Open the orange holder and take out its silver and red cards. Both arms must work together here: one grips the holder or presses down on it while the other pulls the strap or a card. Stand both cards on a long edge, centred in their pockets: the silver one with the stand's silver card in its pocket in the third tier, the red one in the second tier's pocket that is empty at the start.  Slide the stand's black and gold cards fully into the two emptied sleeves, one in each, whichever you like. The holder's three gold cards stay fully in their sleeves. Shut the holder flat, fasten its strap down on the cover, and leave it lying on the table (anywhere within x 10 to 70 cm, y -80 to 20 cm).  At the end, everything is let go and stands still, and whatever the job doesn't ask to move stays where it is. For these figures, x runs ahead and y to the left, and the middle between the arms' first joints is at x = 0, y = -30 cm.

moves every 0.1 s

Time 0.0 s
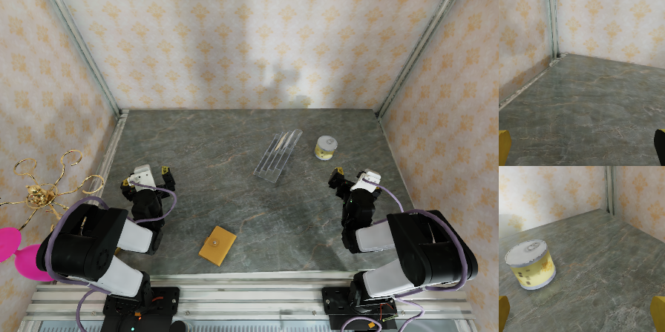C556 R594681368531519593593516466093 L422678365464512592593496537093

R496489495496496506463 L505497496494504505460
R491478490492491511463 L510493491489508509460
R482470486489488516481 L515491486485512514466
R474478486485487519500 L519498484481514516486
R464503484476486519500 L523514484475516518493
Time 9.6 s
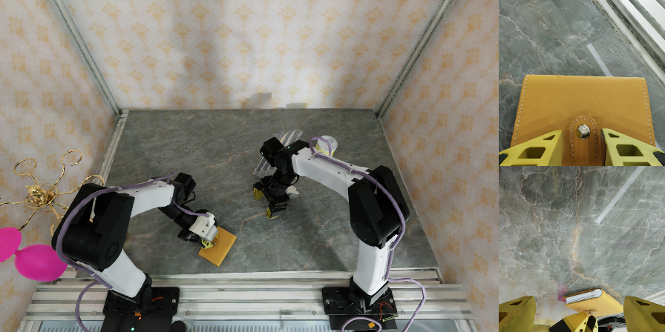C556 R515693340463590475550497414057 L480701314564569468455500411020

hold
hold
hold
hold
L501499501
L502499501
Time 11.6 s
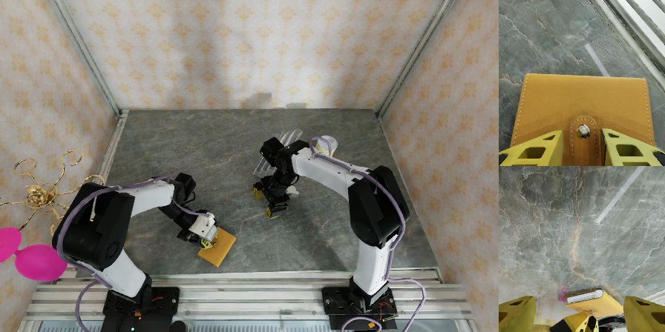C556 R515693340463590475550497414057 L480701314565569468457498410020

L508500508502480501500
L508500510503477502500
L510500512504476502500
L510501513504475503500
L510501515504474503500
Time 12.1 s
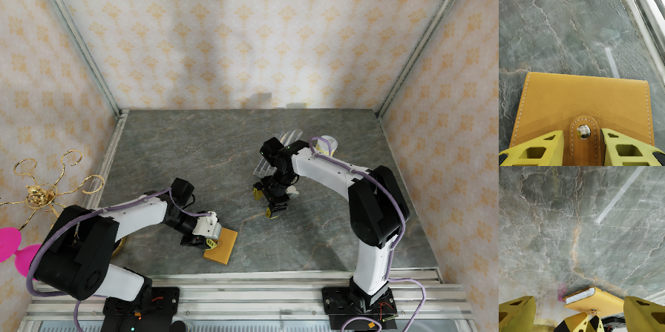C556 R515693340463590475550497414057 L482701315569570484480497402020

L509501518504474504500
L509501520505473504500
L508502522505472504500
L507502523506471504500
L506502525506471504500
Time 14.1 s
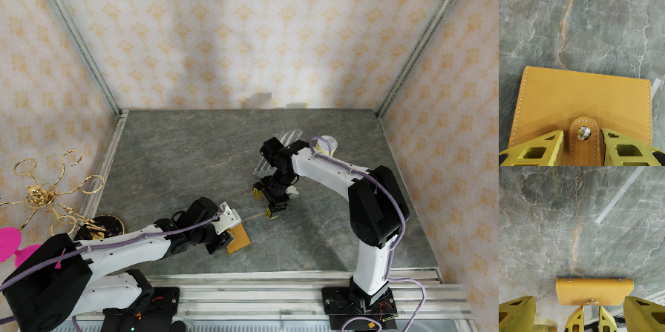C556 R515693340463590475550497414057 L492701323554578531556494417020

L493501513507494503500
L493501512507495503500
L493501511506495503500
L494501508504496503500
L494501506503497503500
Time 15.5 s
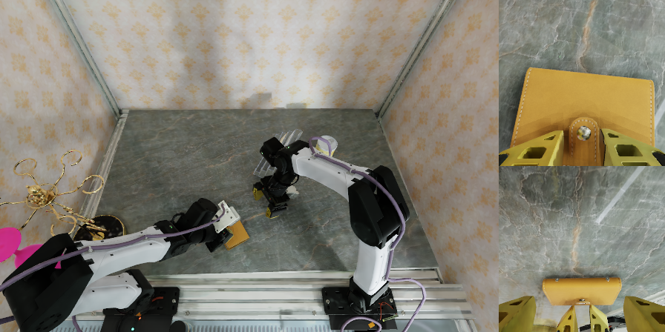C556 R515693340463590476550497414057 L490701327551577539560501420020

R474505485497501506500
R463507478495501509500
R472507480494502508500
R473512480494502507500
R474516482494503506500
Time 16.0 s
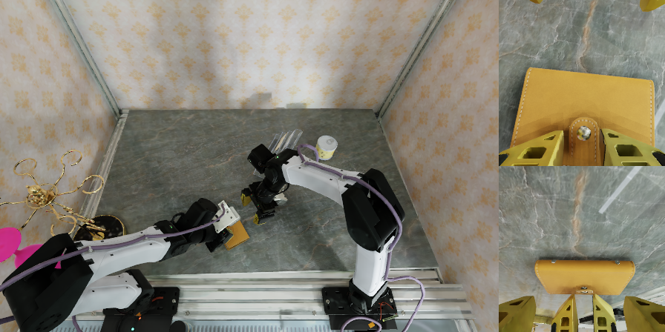C556 R505694334458587475551500414057 L490701327551577539560501420020

R473518481494502505500
R474517480494501505500
R481512486495502504500
R490512491496502503500
R496515494496502503500
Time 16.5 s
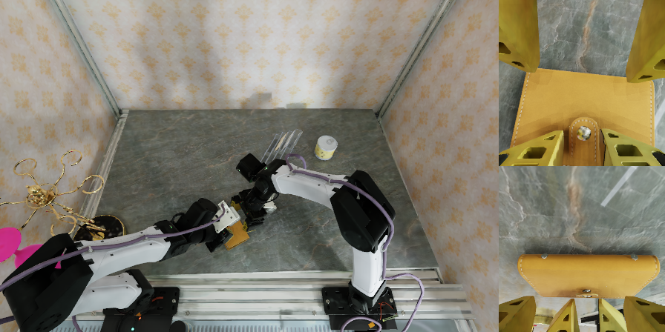C556 R497698330455585474550500413057 L490701327550577539560501420020

R499517493496501502500
R500518492495501502500
R499515493496500502500
R499513493496500502500
R500516492496500501500
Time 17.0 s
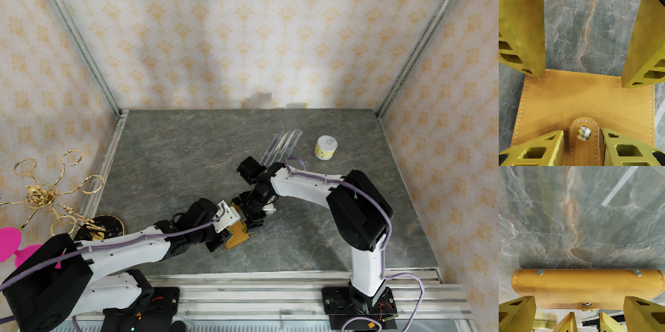C556 R497701330454585474549500413057 L490701327550577539560501420020

R501519492496500501500
R501519492496500501500
R501518492496500501500
R501518492496499500500
R501518492497499500500
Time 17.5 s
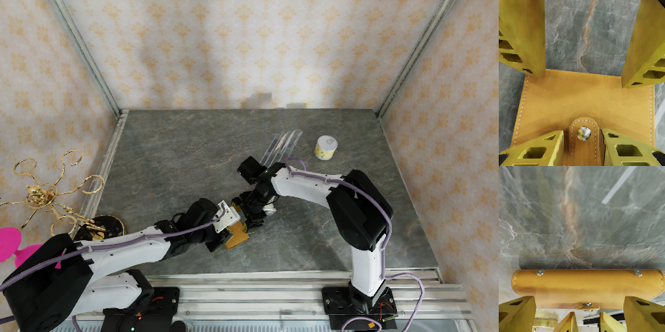C556 R497701330453585474549499413057 L490701327550577539560501420020

R501518492497499500500
R501518492497499500500
R501518492497499500500
R501518492497499500500
R502519493497499500500 L500500500500500499490
R503519493497499500500
R503519493497499500500
R502519493497499500500
R503519493497499500500 L500498499502500495490
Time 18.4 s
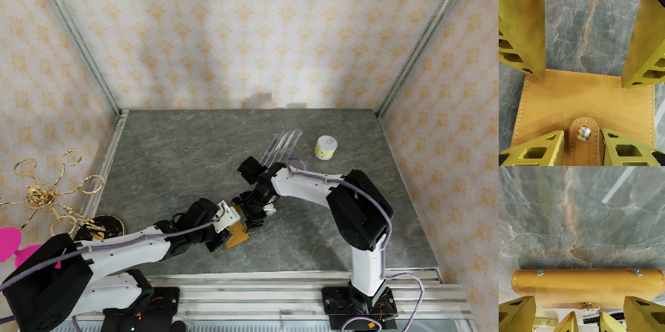C556 R497701330453584473548499413057 L490701327550577539560501420019

R503519493497499500500 L500497499505500490490
R503520493497499499500 L500496498507501486490
R504520494497499498500 L501494498508501483490
R506520494498500497500 L503493499509502481490
R507520494498500497500 L504491500509502480490
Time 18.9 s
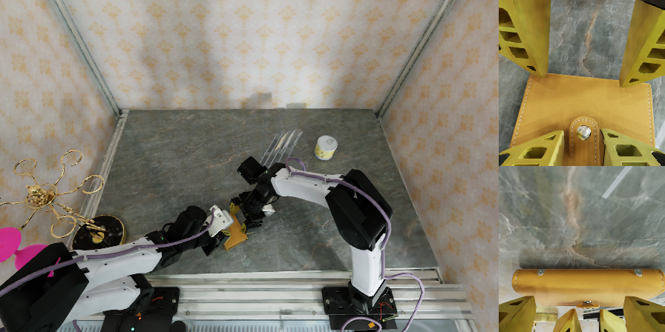C556 R495701330451582472549500413057 L489701326559566546561500421019

R507520494498500497500 L504490500509502480490
R507519494498500497500 L505489500509502479490
R508520494498500496500 L505489500507501483490
R508520494498499496500 L506488500505501487490
R508520494498499496500 L506488501503501491490
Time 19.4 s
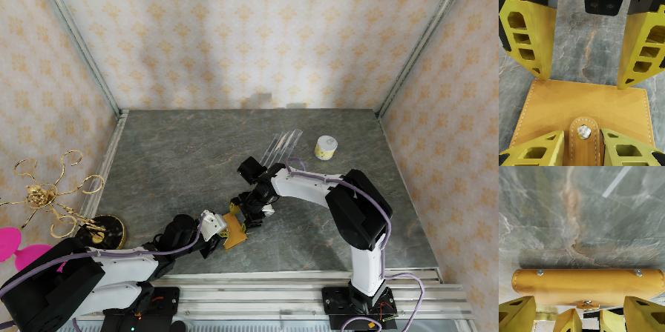C556 R495701330450582472549500413057 L488701326568553551560499420019

R508519494498500496500 L505491500501501493490
R508519494498500496500 L505491500501501493490
R508519494498500496500 L505491500501501493490
R508520494498499496500 L505491500501501494490
R508519494498499496500 L505491500501501494490
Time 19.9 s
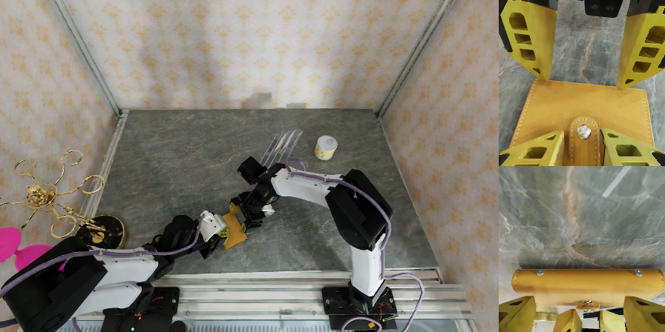C556 R495701330450582472549500413057 L488700326569552551560499420019

R508519494498500496500 L505491500500501495490
R508519494498500496500 L505492500500501495490
R508520494498500496500 L505492500500501496490
R508520494498499496500 L505492501500501496490
R508520494498499496500 L505492500500501496490
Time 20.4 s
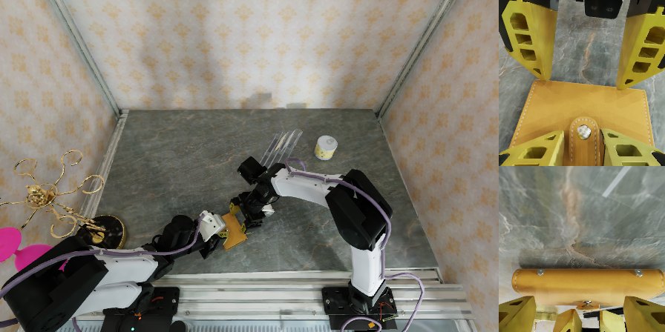C556 R495701330450582472549500413057 L488700326569551551560498420019

R508520494498499496500 L505492500500501496490
R508520494498499496500 L505493501501501496490
R508520494499499496500 L505493501501501496490
R508520494499499496500 L505493501501501497490
R508520495499499496500 L505493501501501497490
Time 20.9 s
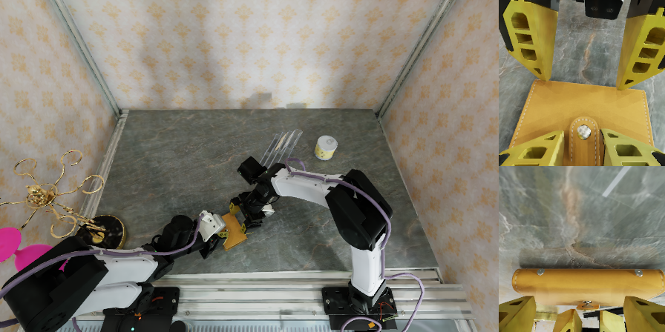C556 R495701330450582472549500413057 L488700326569551551560497420019

R508520495499500496500 L505493501501501497490
R508520494499499496500 L502493500502504499490
R508520494499499496500 L500492498502507501490
R508520494499499496500 L498491496503510502490
R509520495499500495500 L497492495504511505490
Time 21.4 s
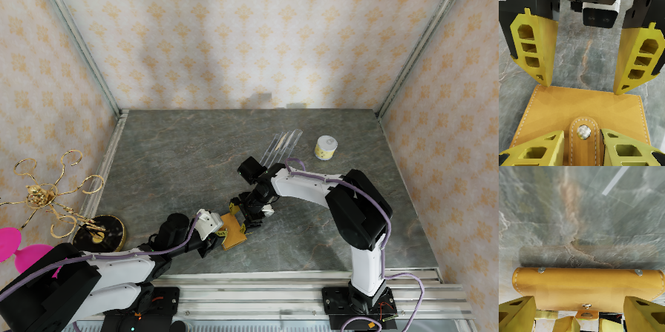C556 R495701329450581471549499413057 L488697326573548549558495418019

R509521495499500495500 L498498495504510507490
R509519496499500495500 L497508494501507509490
R509519495499500495500 L496513494500506510490
R509519495499499495500 L496513495500504510490
R509519496499499495500 L496513495501504510490
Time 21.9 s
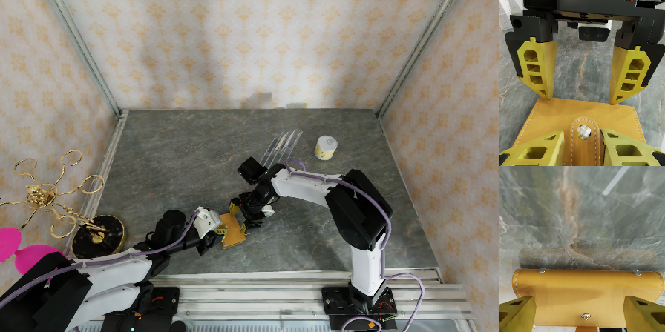C556 R495701329449581471549500413057 L488694326575546547555496417019

R509519495499500495500 L496513495501504510490
R508519495499499495500 L496513495500504509490
R509519495499500495500 L496513495501504509490
R509519495499500495500 L496512495501503508490
R509519496499500495500 L496510495501503506490
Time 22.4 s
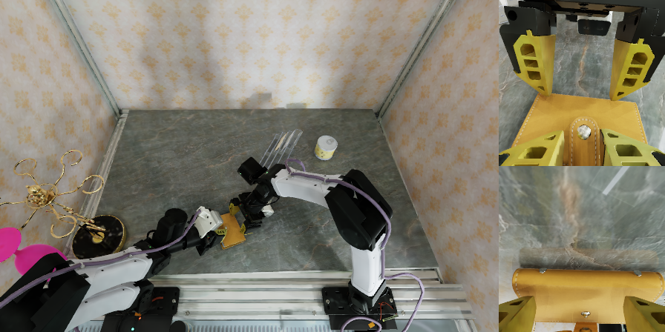C556 R495701329449581471549500413056 L487696326574549546554496416019

R509519496499500495500 L497509495502503505490
R510519496499500494500 L498506496502503504490
R511519496499500494500 L498505497502503503490
R511519497499500494500 L499504497502502503490
R511519497499500494500 L499504497502502502490
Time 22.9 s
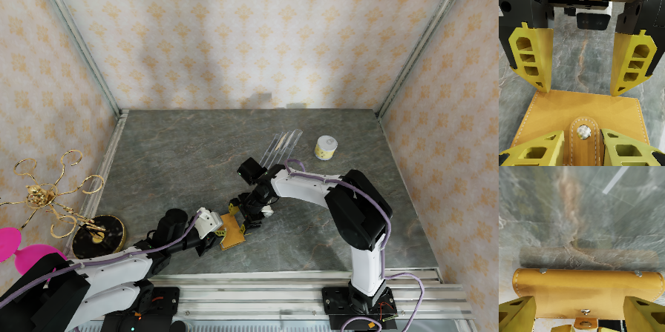C556 R494701329449581471549500413056 L487697325573551545554497416019

R511519497499500494500 L499504497502502502490
R511519497499500494500 L498504497501502504505
R510519498499500494500 L497504497500502506500
R510519498499500494500 L496501496500502505514
R511519499500501494500 L495496496499501503500
R511518499500501494500 L493496496497499501495
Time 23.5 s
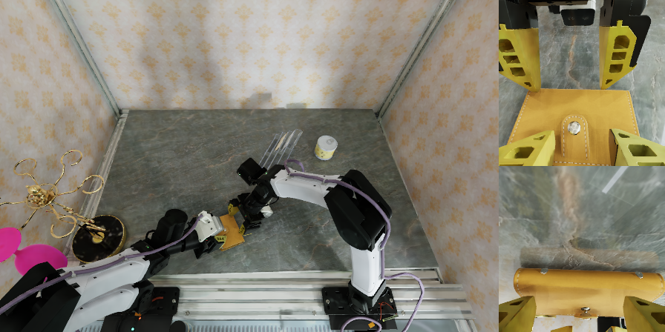C556 R494701329449581471550500413056 L487696322574553541547503412029

R512518499500501494500 L490496501496495500486
R512519499499501494500 L489498505496492500492
R512519498499501494500 L487499506495491500500
R512519498499501494500 L486500507495490500500
R512519498499501494500 L486501508495490500500
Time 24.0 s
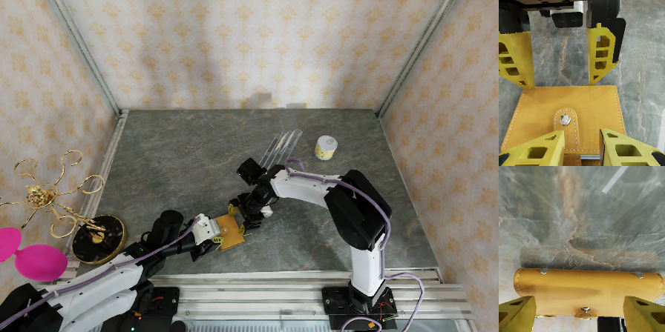C556 R494701329449581471550500413056 L486694320576552539544503410019

R512519498499501493500 L488503508495491500526
R512519498499501493500 L490504509495491500526
R512518499499501494500 L491504509495490500514
R512518499500501494500 L492503510496490500500
R511518499500501494500 L492502510496490500500
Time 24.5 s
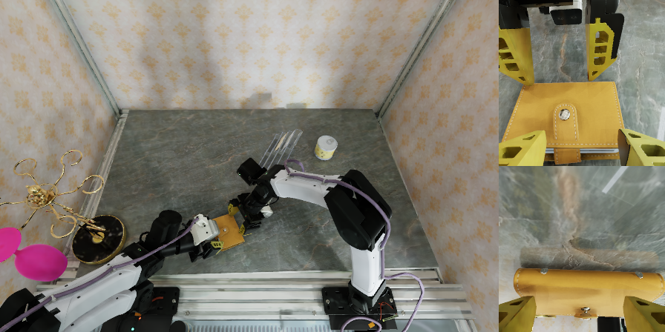C556 R494701329449581471550500413056 L485695319575553539544503410044

R511518499500501494500 L492502510496490500500
R512518499499501494500 L493502509497491500500
R512519498499501494500 L496501507498493499500
R512519498499501494500 L498500504499496499500
R512518499500501494500 L499500503
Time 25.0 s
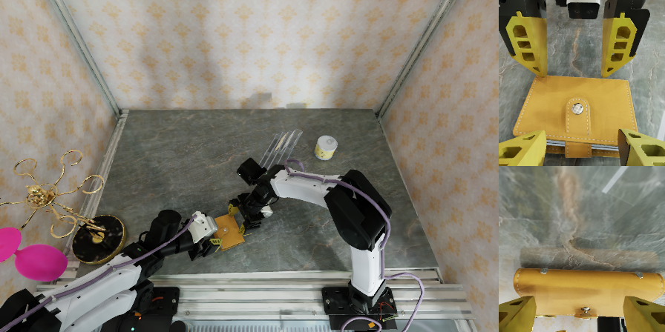C556 R494701329449581471550500413056 L483695321572555543551500414044

R512518498499501494500
R512519498499501493500
R512519498499501493500
R512518499499501494500
R511518499500501494500
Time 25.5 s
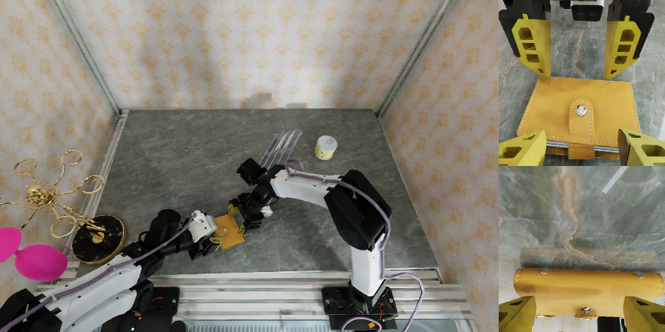C556 R494701329449581471550500413056 L483695322572554544552500414044

R511518499500501494500
R512518499500501494500
R512518499499501494500 L500501498
R512519499499501494500 L500502498
R512519499499501494500 L500502498
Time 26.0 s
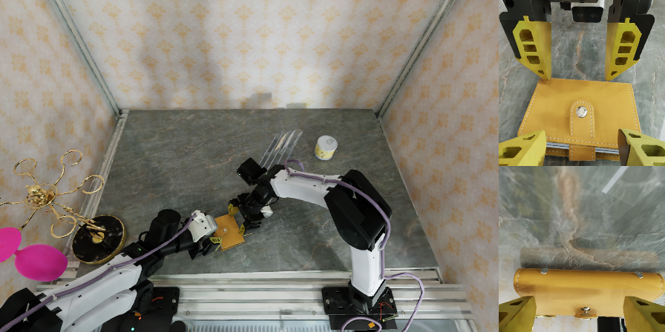C556 R494701329449581471550500413056 L483695322572554544552500414044

R511518498500501494500 L500501498
R511518498500501494500
R512519499499501494500
R512519498499501493500
R509506496499504493500 L500500499500500500489
R506496495499507494500 L500500499500500500489
